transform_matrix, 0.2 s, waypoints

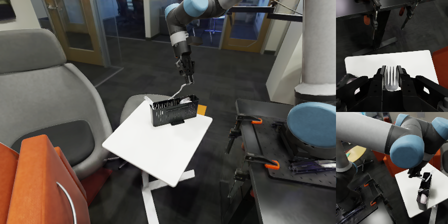R 435 -199 259, -35 43 -83, 46 85 25, 19. Camera 411 476 593, 13 -78 -61, -98 -18 2
matrix: -0.817 0.458 -0.350 0.435 0.291 0.852 0.435 -0.199 0.497 0.253 -0.830 0.259; gripper: 0.019

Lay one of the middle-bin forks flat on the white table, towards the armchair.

matrix: -0.780 0.603 -0.167 0.461 0.511 0.768 0.386 -0.133 0.361 0.216 -0.907 0.254; gripper: 0.000
